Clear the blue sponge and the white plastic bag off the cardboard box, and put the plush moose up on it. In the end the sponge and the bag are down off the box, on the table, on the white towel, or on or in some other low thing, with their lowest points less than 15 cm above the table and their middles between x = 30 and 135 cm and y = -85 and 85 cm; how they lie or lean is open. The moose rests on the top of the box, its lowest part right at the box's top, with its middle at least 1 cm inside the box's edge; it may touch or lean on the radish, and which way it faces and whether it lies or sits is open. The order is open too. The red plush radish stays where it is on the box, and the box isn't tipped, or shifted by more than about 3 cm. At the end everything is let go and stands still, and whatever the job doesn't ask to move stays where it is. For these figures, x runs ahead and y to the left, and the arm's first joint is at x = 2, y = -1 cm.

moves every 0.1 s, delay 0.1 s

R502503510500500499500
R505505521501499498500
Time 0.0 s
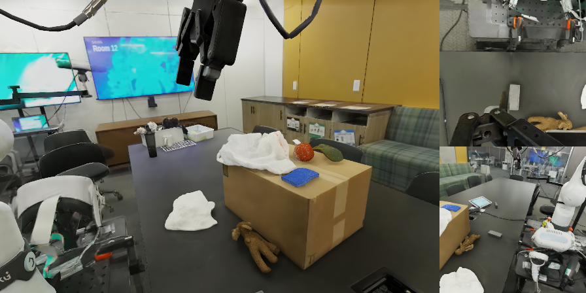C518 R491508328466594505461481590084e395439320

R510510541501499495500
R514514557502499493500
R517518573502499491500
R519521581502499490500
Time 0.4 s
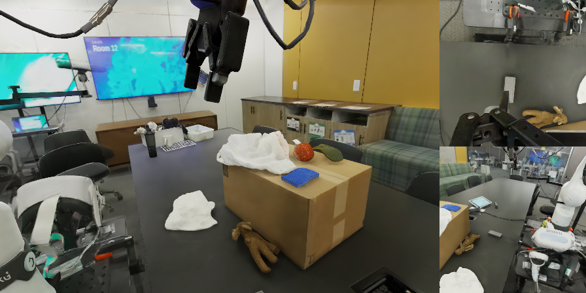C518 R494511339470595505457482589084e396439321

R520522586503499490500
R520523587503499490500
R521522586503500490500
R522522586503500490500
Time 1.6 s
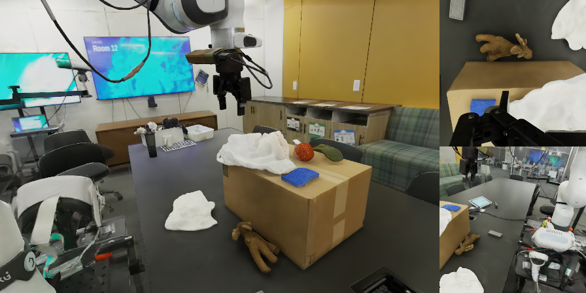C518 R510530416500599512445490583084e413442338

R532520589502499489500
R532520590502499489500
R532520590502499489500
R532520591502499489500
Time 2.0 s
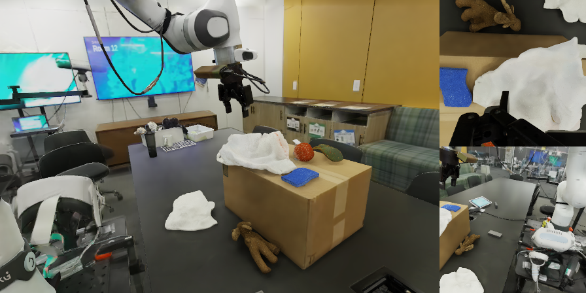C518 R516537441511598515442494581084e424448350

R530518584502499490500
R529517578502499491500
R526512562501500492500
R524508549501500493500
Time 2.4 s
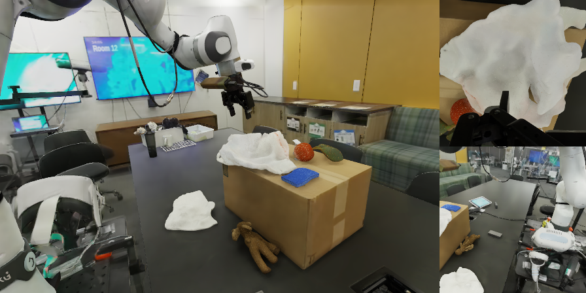C518 R521543464518597517440498580084e432457362

R519503531501501495500
R516499517501501496500
R512496508500501497500
R510495504500501497500
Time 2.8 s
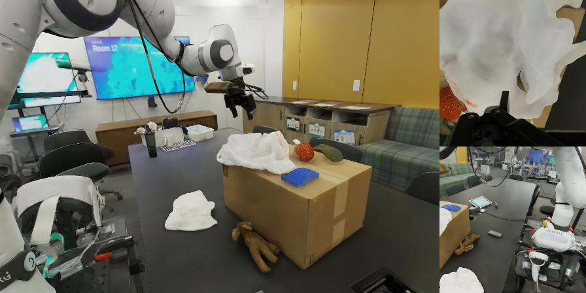C518 R524545473521596518439498579084e436464368

R508496503
R506497502
R505499502
R503500502
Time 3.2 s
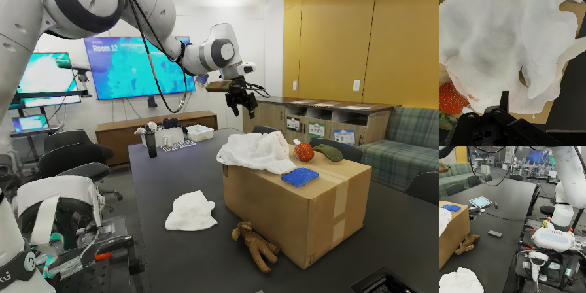C518 R526544473523596518439499579084e436464369

R502500502
hold
hold
hold
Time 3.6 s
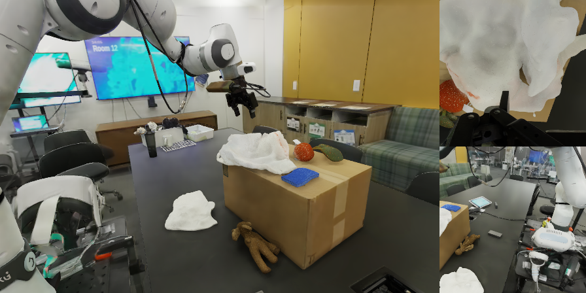C518 R527544474524595518440500580084e437465370

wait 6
R501510500
R503520501
R506533504
R509543506
R509537507
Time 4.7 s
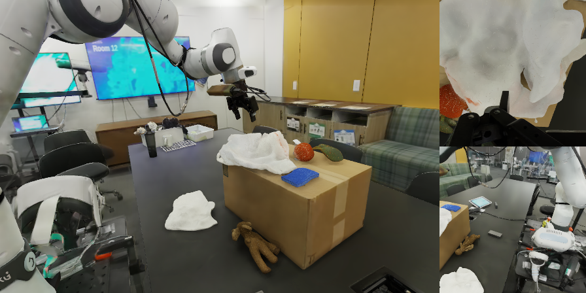C518 R528549474523596517440500580084e438467371

R510536509
R511534510
R511531510
R512530511
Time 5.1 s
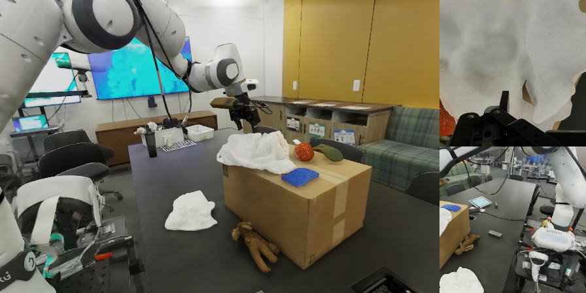C518 R529561475522596517440500580084e441472373

R512530511
R512530511
R509517509501500499460
R506504507501500499460
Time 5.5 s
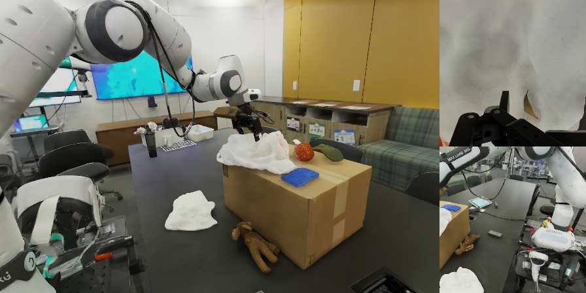C518 R531570476522596517440500580082e443477376

R505496505502500499460
R503494503501500499460
R502496502501500499460
R501498501501500499460
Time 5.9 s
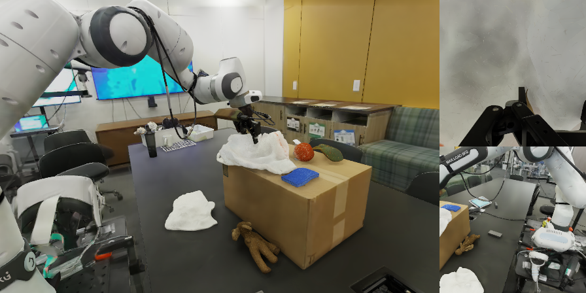C518 R532571478523596517440500580046e444479377

R501499500501500499460
R501499500501500499468
R501499500501500499478
R500499500500500500488
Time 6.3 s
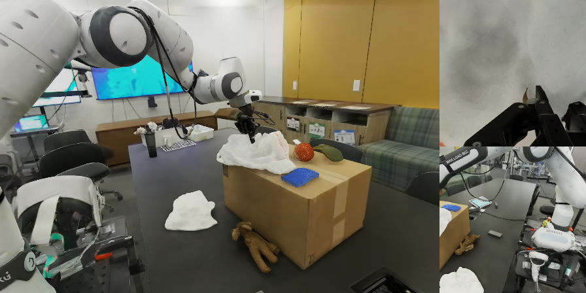C518 R533571478523596518440500580007e444479377

hold
hold
R499491499
R499481499
R496468497
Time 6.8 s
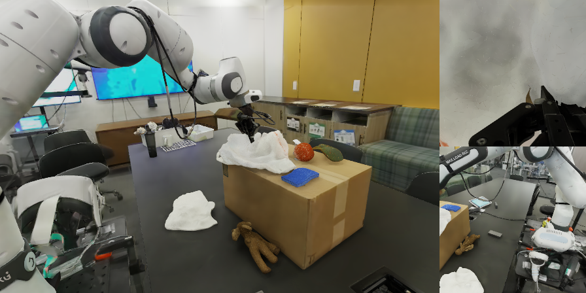C518 R533570478523596518440500580000e444478377

R491457495
R488458493
R486463491
R487477491498500502500
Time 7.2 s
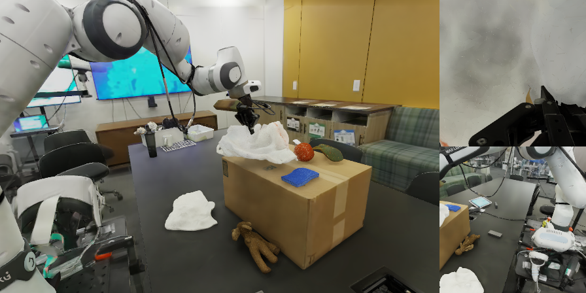C518 R533561479525595519439500580000e442476376

R489490491498500503500
R490498491498500503500
R491502492498500503500
R491501492498500503500
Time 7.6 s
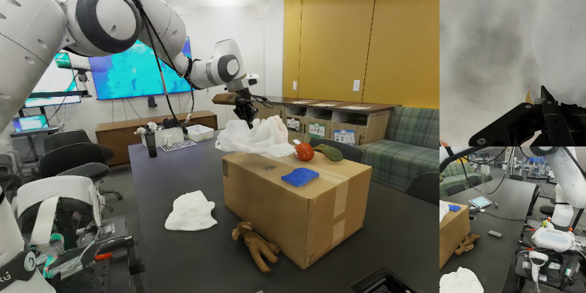C518 R532555479526595519439500579000e441473374

R492499493498500503500
R493498494
R494497496
R496498498
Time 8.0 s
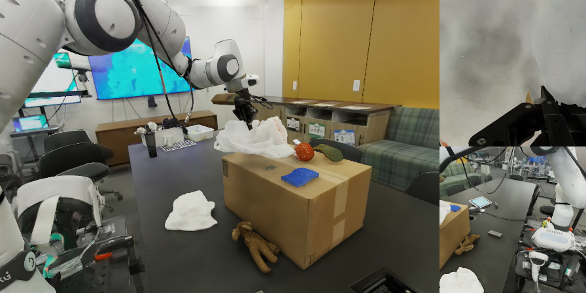C518 R531556477525595518439501580000e440472374

R497500500
R498501501
R499502501
hold
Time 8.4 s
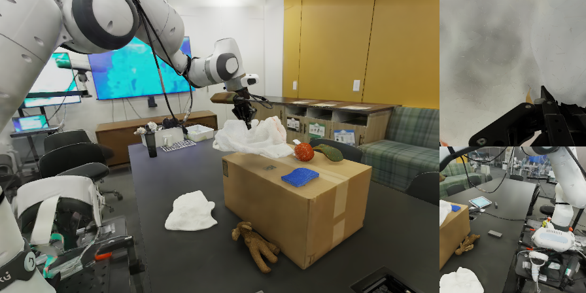C518 R530555476523596517440500580000e440471374

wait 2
R502500501
R502500501
R502500501
R502500501
R501500501
R501500502
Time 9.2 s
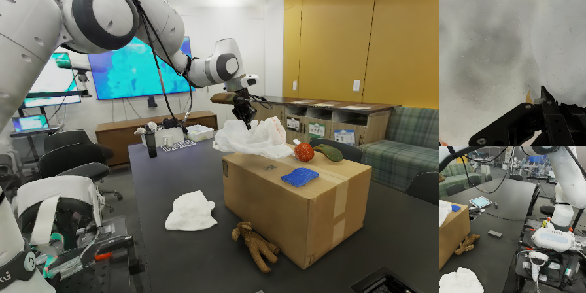C518 R530555476523596517439500580000e440471374

R501500502
R501500502
R501500502
R501500501
R491500502
R480500503
R460500503501498499500
R443499502500498499500
R425498500500498499500
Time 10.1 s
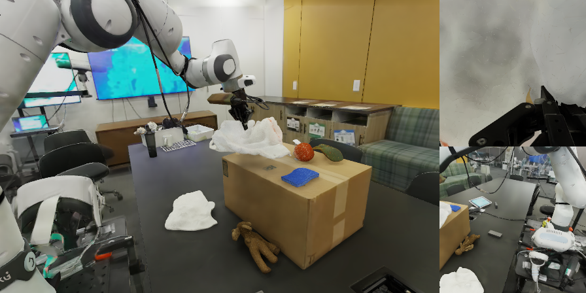C518 R524556479522596519437499578000e438469373

R413497497500498499500
R408496494500498498500
R407497491499498497500
R408497489499498497500
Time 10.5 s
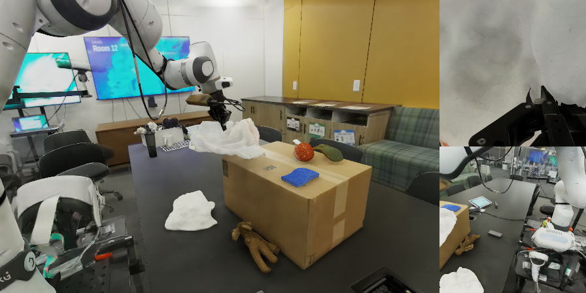C518 R500556483519596520434498575000e429461371

R409498489499498497500
R411501490500497497500
R413503491500497497500
R422521491501498497500
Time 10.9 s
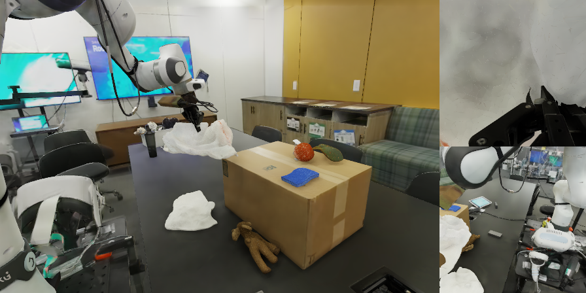C518 R472556484518596520430498571000e419454367

R431537492501498497500
R453560492501500497500
R470576493501501497500
R487586496501502498500
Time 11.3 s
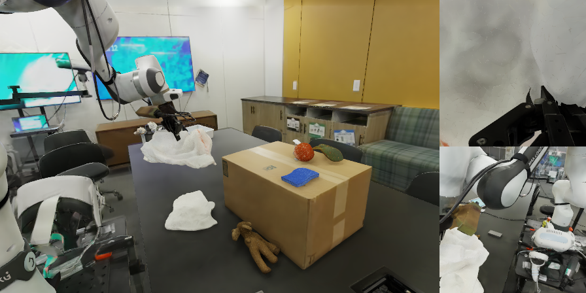C518 R450567483518596520427499569000e413453368

R496593500
R499593503
R499592505
R498581507
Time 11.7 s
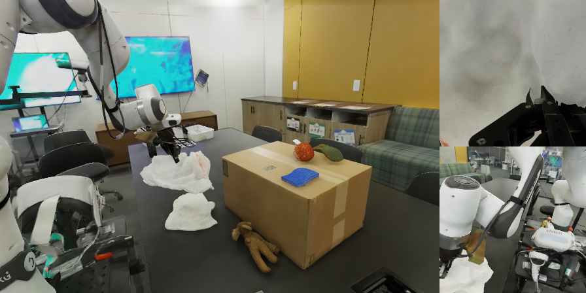C518 R447593481518596520428500569000e416461377

R499571509502501498500
R501559511502500497500
R502551511502500497500
R503539510502500497500
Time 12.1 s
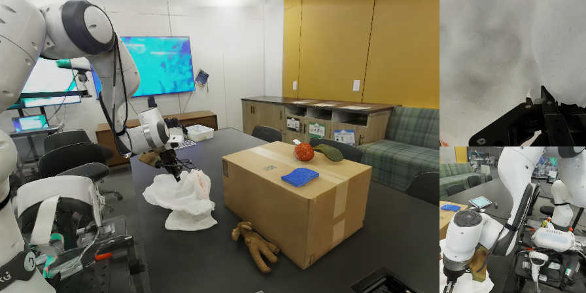C518 R446614480518596519428500570000e417472388

R503531510502501497500
R503524509502501498500
R502520508502500498500
R501514507502500498500
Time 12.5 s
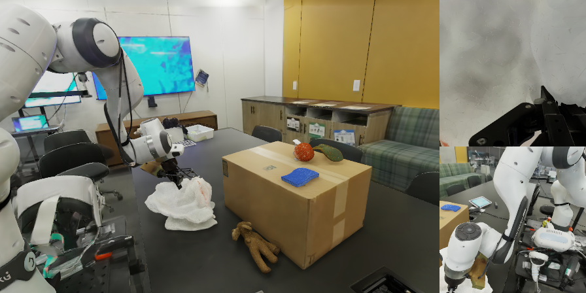C518 R447623481519596519428500570000e417479393

R502509506502500498500
R501505506502500498500
R501504505502500498500
R501503504
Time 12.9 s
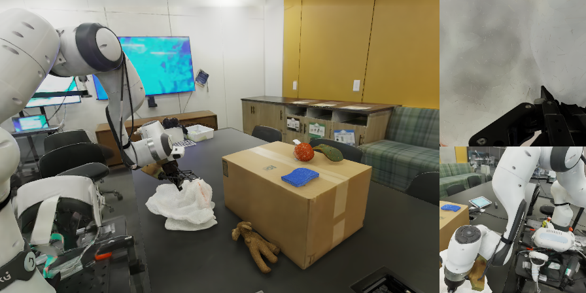C518 R447625482519596520428500569000e417481394

R501504504
R500504503
R500503503
R500502502500501499540
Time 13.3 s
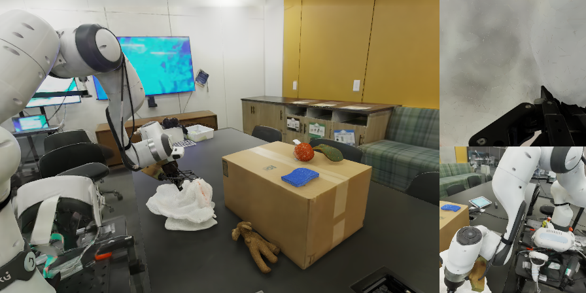C518 R447626482520596521428500569000e417481394

R501502501500501499540
R501501500500500500540
R500500499500500500540
R500499499500500500540
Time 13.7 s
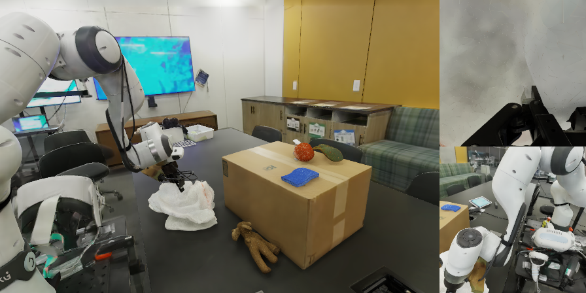C518 R447626483521596521428500570026e416482395

R500499499500500500540
R500499499500500500540
R500499499500500500535
R500499499500500500526
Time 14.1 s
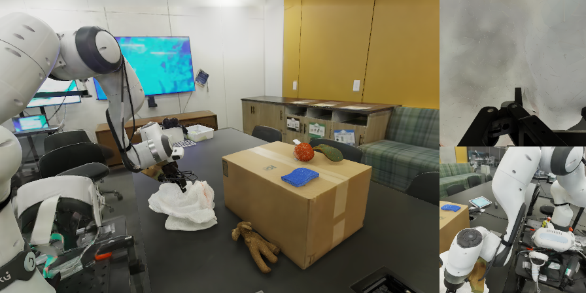C518 R447626483521595521428500570063e416482395

R500499499500500500516
R499499499500500500507
hold
hold
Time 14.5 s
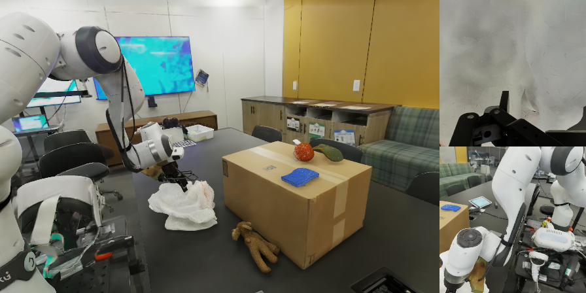C518 R447626483521595521428500570084e416482395

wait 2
R498489496
R496480494
R493460489
R490443484
R504431473498501501500
R519426462496502502500
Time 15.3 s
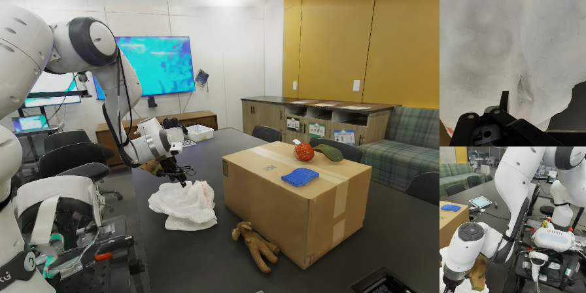C518 R446620484521595523428499570084e415478393

R540432453495502503500
R555439449494502504500
R562447448494502504500
R561451450494501504500
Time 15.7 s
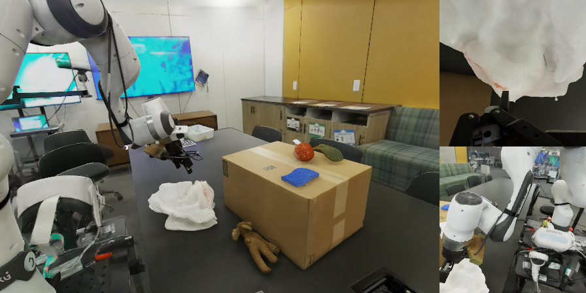C518 R460599475521595522431499573084e419463379

R558454453495501505500
R556455455495500505500
R557458456495500505500
R558461457495500505500
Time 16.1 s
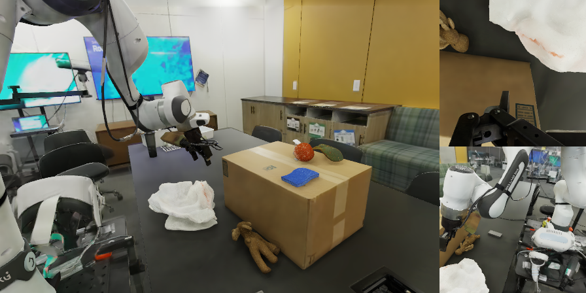C518 R481586462520596518434500575084e425457367

R561466458495501505500
R563470461496501506500
R565475463496500506500
R566480464497500507500
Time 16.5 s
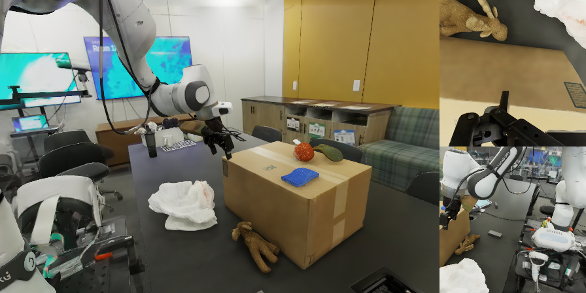C518 R503576448519597514437501578084e429454359

R568485466497500507500
R570491468498500507500
R572496470498500507500
R574499471498500507500
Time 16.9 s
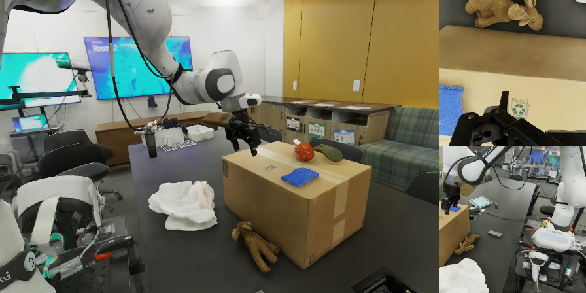C518 R525570435517598510440502580084e435456355

R575501472498500507500
R576500473499500507500
R569500478500499507500
R563500482500499507500
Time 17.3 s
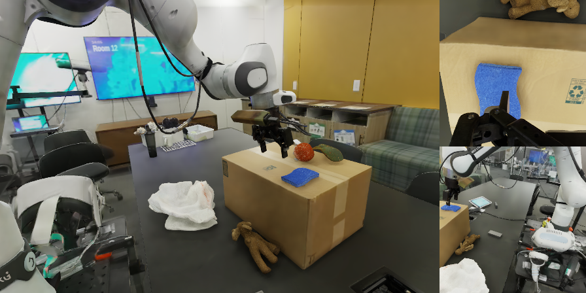C518 R547569422515599507443503582084e445462355

R548501489501498506500
R537501495501498506500
R521502502502497505500
R510501506502497505500
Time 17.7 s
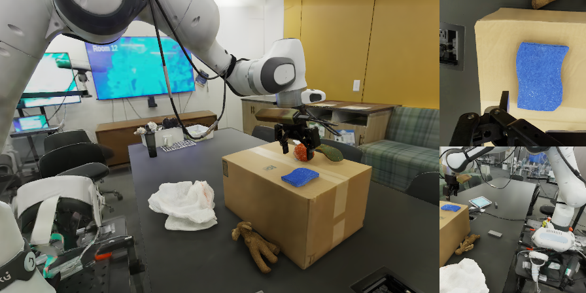C518 R562569415514599505444504583084e453470355

R502501508502497505500
R498500507502497505500
R497500507503497505500
R496500507503497504500
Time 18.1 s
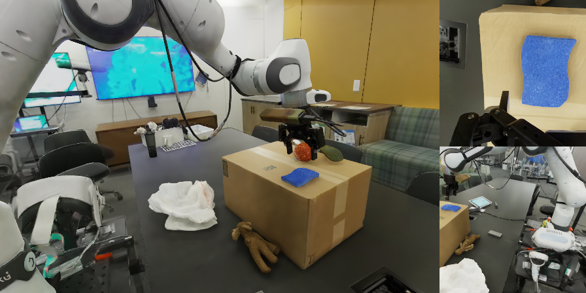C518 R564569416513599505444503583084e455473355

R497500505502497503500
R498500503501498502500
hold
hold
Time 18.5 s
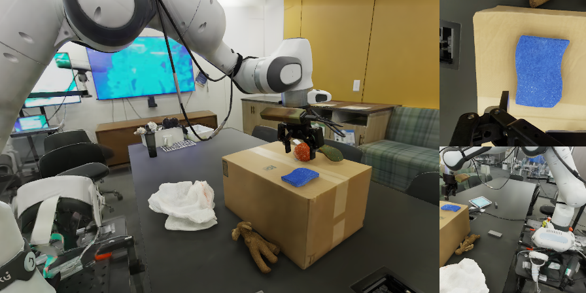C518 R564569417510599506442501581084e455473356

hold
hold
hold
hold
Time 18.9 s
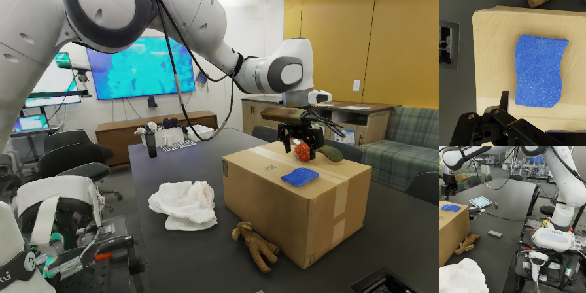C518 R564569417510599507442500581084e456474355

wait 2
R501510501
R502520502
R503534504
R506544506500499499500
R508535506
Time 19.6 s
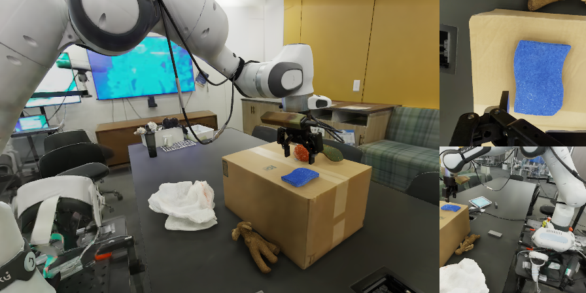C518 R563574417508600506442499581084e457476356

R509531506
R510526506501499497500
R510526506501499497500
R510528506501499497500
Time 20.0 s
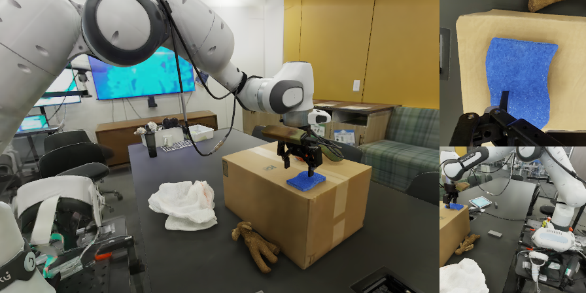C518 R563585418507600506441499581084e460480357

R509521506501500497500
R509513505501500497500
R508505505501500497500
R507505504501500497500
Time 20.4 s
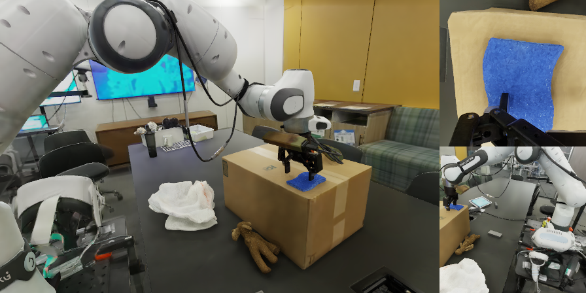C518 R564589418507600507441499581084e461483358

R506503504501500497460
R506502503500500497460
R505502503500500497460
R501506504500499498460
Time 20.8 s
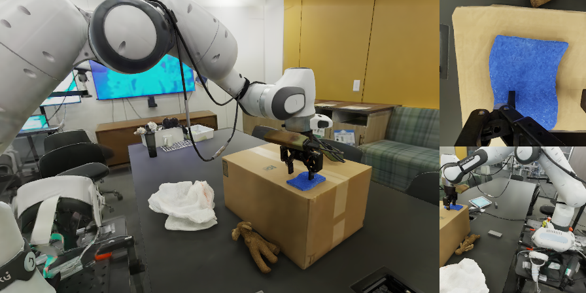C518 R566587418508599507441499581066e461483358

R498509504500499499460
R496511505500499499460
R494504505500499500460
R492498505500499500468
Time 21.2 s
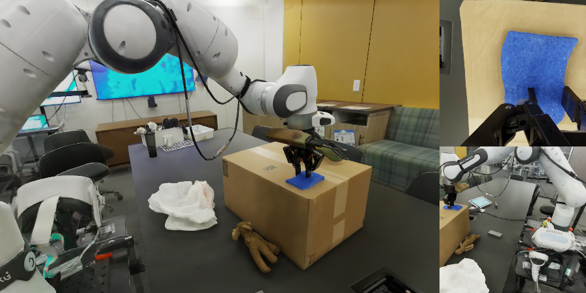C518 R567586418509599507441499581027e461483358

R489488503499499500478
R486477500499500500488
R485473496
R484471494
